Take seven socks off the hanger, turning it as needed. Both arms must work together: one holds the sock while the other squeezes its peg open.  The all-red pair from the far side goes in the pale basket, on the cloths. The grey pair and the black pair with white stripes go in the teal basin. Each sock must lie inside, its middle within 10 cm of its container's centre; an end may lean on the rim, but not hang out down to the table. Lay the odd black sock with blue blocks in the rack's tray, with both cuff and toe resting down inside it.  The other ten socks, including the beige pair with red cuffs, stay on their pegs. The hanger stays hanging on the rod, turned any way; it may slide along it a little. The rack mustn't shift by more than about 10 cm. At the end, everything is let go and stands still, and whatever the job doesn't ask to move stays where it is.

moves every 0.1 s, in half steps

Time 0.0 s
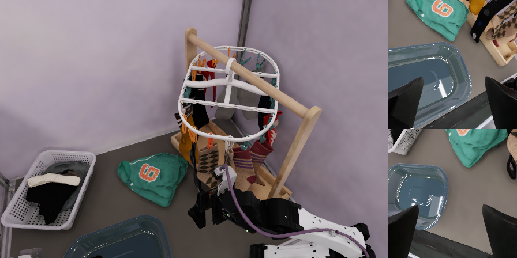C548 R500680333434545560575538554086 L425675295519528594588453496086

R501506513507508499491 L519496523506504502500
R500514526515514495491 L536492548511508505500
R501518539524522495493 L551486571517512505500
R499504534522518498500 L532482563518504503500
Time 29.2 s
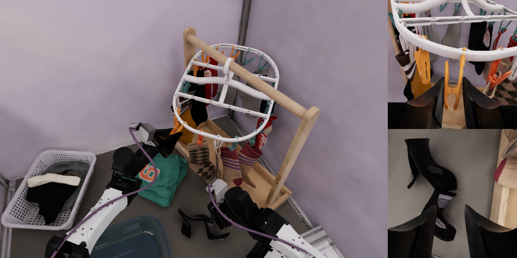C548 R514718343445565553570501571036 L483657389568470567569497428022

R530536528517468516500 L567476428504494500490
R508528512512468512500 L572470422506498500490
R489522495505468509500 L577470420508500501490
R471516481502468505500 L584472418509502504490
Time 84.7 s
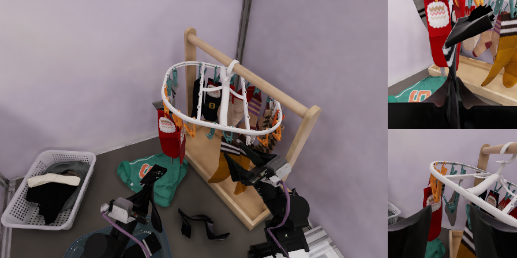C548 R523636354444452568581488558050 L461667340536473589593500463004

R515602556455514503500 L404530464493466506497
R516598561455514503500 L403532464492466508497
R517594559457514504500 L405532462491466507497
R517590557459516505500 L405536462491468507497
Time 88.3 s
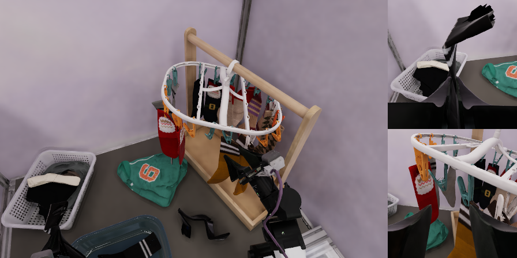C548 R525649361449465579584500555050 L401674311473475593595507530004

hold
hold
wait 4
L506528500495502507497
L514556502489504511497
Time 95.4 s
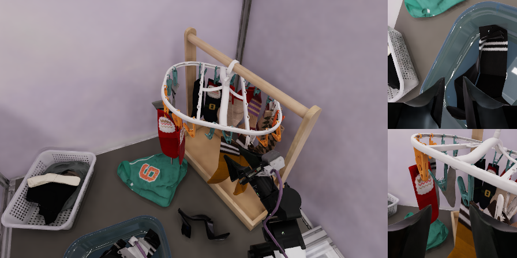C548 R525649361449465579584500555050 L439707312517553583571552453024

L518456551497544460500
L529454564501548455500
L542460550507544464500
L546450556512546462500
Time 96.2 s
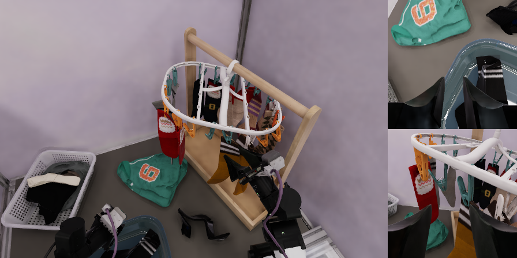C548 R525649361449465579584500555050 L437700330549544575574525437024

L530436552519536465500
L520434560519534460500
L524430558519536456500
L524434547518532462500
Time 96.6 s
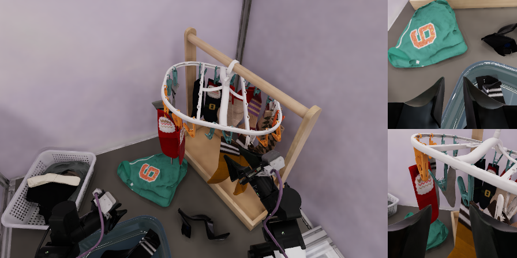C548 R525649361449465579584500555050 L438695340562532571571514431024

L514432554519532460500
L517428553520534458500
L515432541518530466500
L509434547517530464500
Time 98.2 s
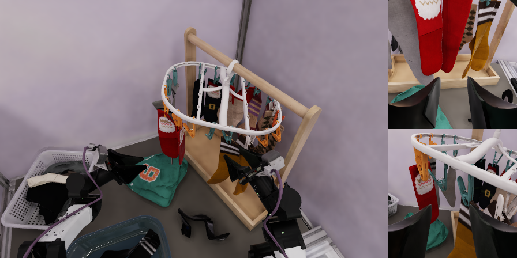C548 R525649361449465579584500555050 L453676370586475544541485410036

L519488506506504490500
L517492507504502491500
L517490507505502493500
L517490505505502493500
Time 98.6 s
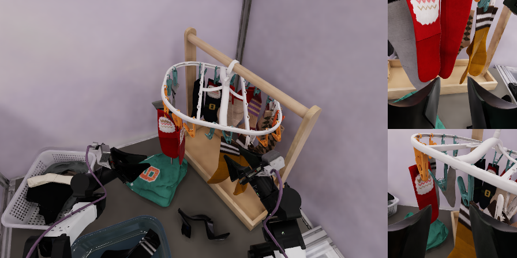C548 R525649361449465579584500555050 L456675372586472542539484409036

L517492505505502493500
L512496503504502495500
L507498503
hold
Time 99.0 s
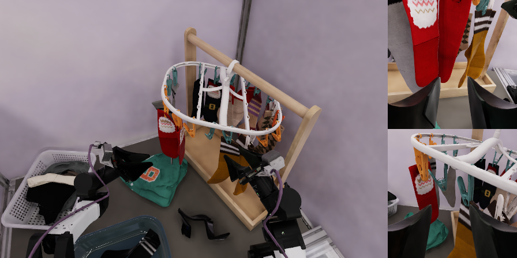C548 R525649361449465579584500555050 L458674372586470541538483409036

hold
hold
hold
hold
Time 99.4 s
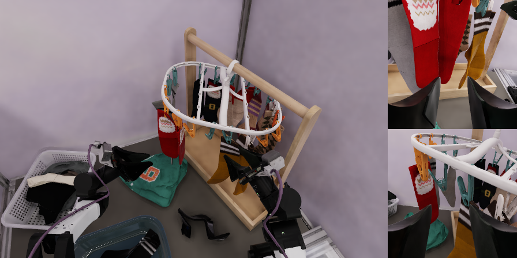C548 R525649361449465579584500555050 L458674372586469541538484409036

hold
hold
hold
hold
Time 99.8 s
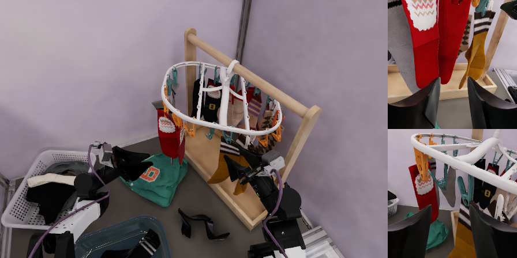C548 R525649361449465579584500555050 L458674372586469541538485409036

R492500494496512498500 L523502503500484500500
R485500489492526499500 L544502508500468500500
R480498485489536495500 L565504510498454499500
R502500496488554493500 L570496508499446502500
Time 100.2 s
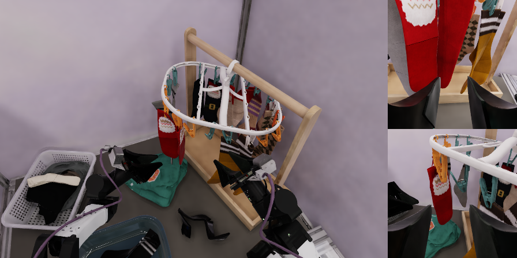C548 R516647355446467577581504558050 L468677373581468550547483413036

R533508520486576488500 L558482511503438503500
R539510527484584487500 L544484519502434505500
R535500515485580489500 L534490532500438504500
R536492507486576496500 L532494542498446506500
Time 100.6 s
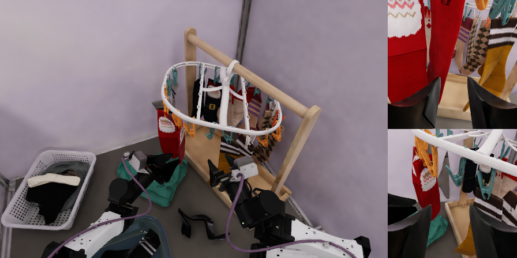C548 R513650357468476592594499533050 L481675374567468567566484427036

R537490500487572501500 L521490552500460506500
R531490493486566503500 L518478562502474505500
R530494491490546504500 L518486566500484506500
R532496492491530505500 L521502563495490507500
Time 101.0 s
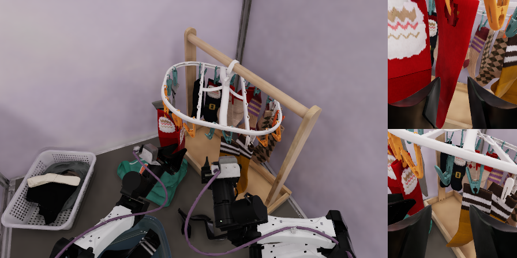C548 R512650357494482598600496505050 L485670383557466575576485436036

R532494492495516507500 L520510541495496507464
R535486493498506510500 L514512519495500507464
R524484495503500508500 L506510502497502507477
R509486495 L500506500498502506500
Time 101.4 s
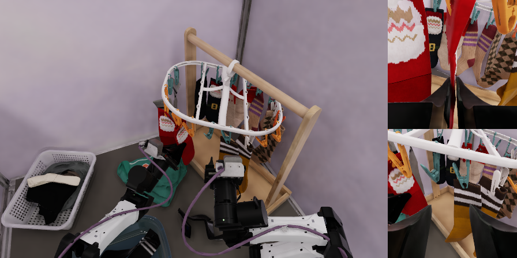C548 R516650356501485599600502499050 L487671387556468577577484438005

R500488496505496498500
R495492496504496495500
R494492498504496495500
R496494500504498495500
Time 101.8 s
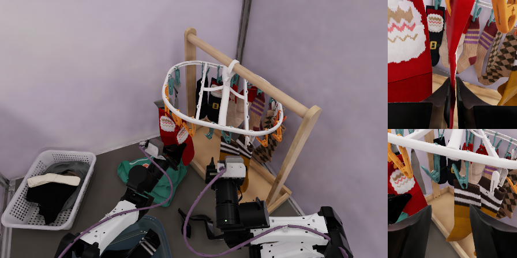C548 R516650356500485599600501500050 L487672387556470577577485438005

R496494500 L510514502
R496494500 L518530510
R496494500 L524548514
R496496500 L532564518
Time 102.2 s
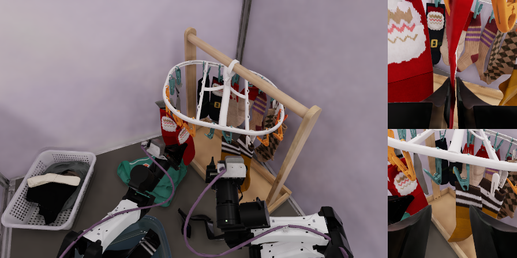C548 R516649356500484599600501500050 L488675389557470577577486438005

L540562504499506497497
L546550489496508494497
L549526471495512491497
L551506456495514487497
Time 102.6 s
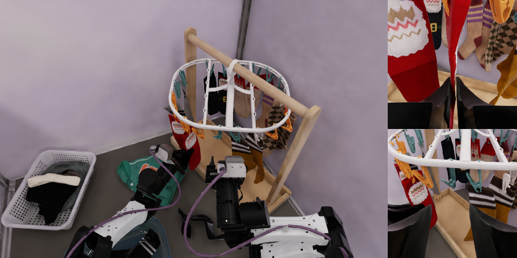C548 R516649356499483599600500501050 L495682388559471575575485435005

L553506451492516484497
L554510449487518484497
L556516450485518485497
L555516451483518484497
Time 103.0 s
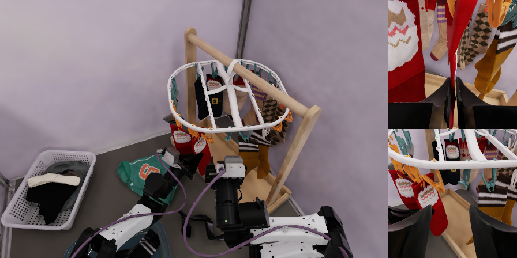C548 R516649356499483599600500501050 L503681382564469571568479430005

L558516455483518484497
L558516459482518486497
L555516467482518486497
L549518475484516487497
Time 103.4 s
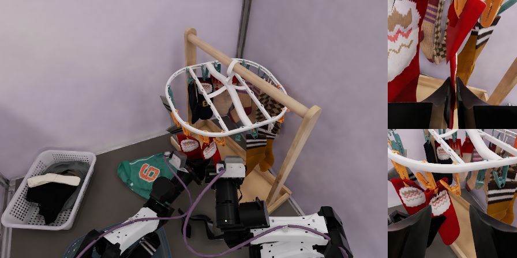C548 R516649356499483599600500501050 L512680376568469567560471426005

L546518484485514489497
L532520490488510493497
L529524493487510495497
L526524494487508495497
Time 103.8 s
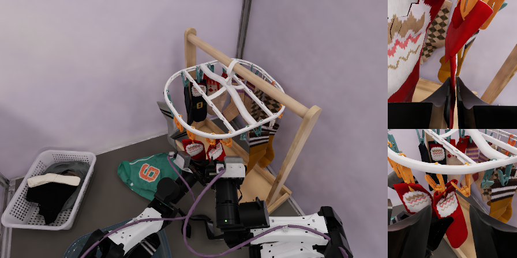C548 R516649356499483599600500501050 L516679375569467565556467424005

L528524495487508495497
L531526493488508497497
L532526492488510497497
L529526493488508497497
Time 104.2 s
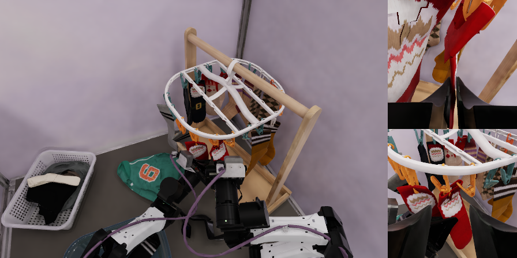C548 R516649356499483599600500501050 L519679374570467564553465423005

L525526493488508497497
L520526493490506498497
L515526495489506500497
L512524496491504501497
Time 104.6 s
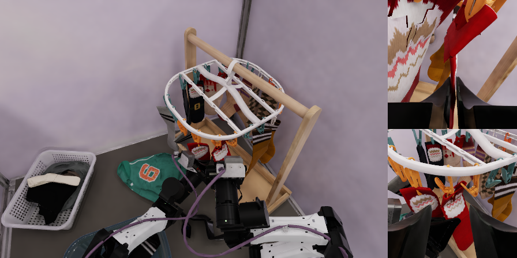C548 R516649356499483599600500501050 L520680374570467563552464423005

L512524496491504501497
L512524498491504501497
L510524498493504501497
L508520497493504501497
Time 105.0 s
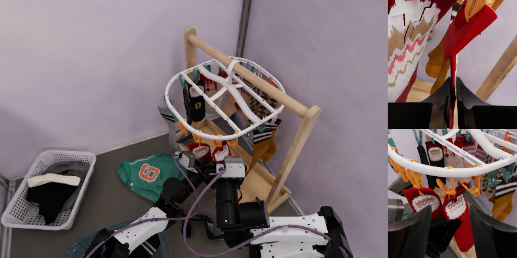C548 R516649356499483599600500501050 L521681373571468563551462423005

L504516500
L502512501
L499510502
L499508502
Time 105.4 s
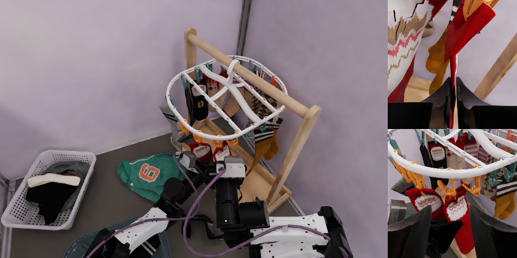C548 R516649356499483599600500501050 L522682373572469562550461423005

L499506502
L499506502
L499506502
L499504502
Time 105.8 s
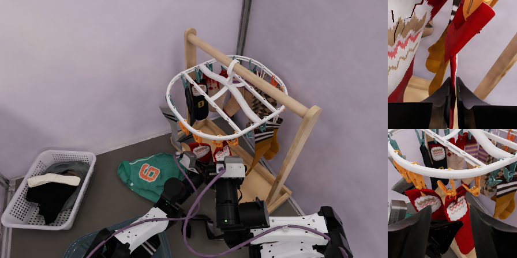C548 R516649356499483599600500501050 L522682373572469562550460423005

hold
hold
hold
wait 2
R495512526502500501500
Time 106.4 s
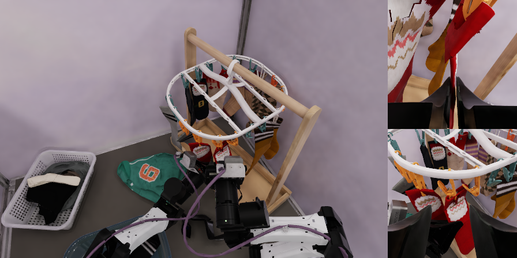C548 R516649356499483599600500501050 L522682373572470563550460423005

R488524554
R484532574506498502500
R475536576506494502500
R459534557506486502500
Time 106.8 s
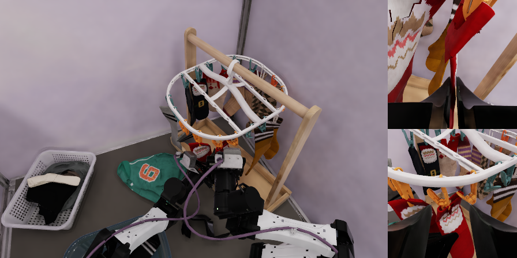C548 R518652366505481598600498494050 L522682373572470563550460423005

R458528549503484503500
R469516543502486505500
R480508542503490508500
R491500531502494510500
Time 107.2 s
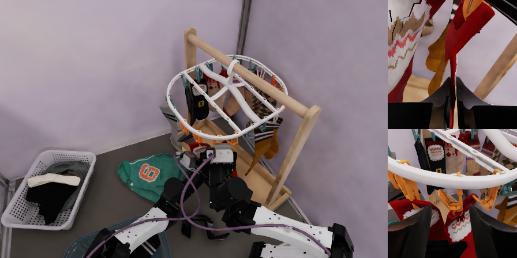C548 R513656373500481598600494499050 L522682373572470563550460423005

R492494525504494512500
R496490520504496512500
R502488522504498512500
R502488522504498512500
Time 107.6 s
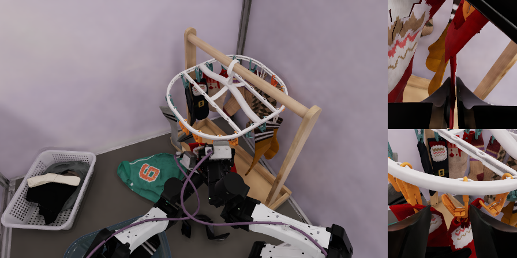C548 R512656376498481598600494501050 L522682373572470563550460423005

R504488521504498512500
R504488521504500512500
R504488517504500512500
R502488510504500512460
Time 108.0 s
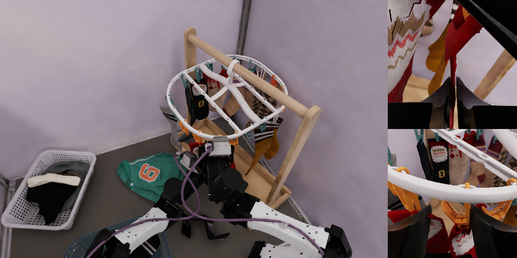C548 R512656378498481598600494501044 L522682373572470563550460423005

R505488504504500512460
R501488503504498512470
R498492499502498512491 L499492497
R500492500502498510491 L498478495507500494497
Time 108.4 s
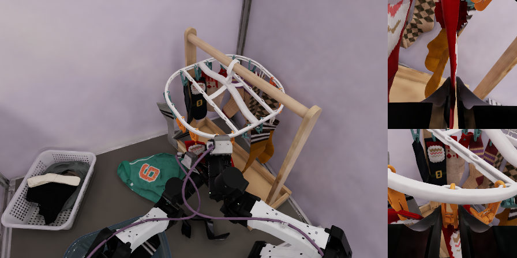C548 R513655379499481598600496501018 L522686374573474564551459425005

R502494501502500510491 L496472494509500495497
R504494500501500507490 L496472494509500495497
R504496500501502507490 L496474494509500495497
R504496500 L496476494507500494497
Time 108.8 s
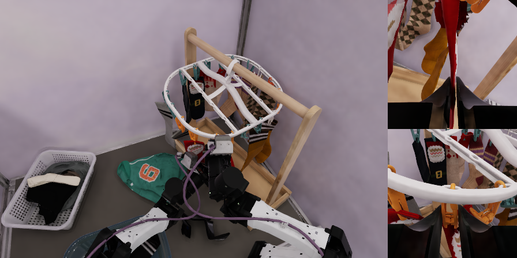C548 R512655379498481598600498502018 L522685374572472563551460424005

R506496500 L498480495506500496497
R506496500 L497486497
R506496500 L499492497
R506496500 L499494497
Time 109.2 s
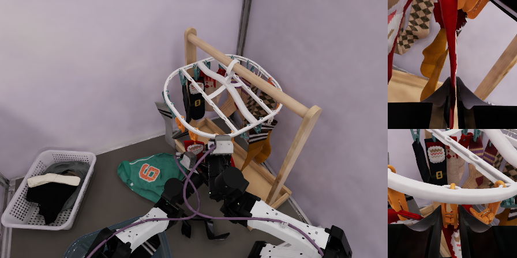C548 R512655379498480598600498502018 L522684374572470563550460423005

R504498500 L499496497
R504498500 L499496497
L499494497
L499492497
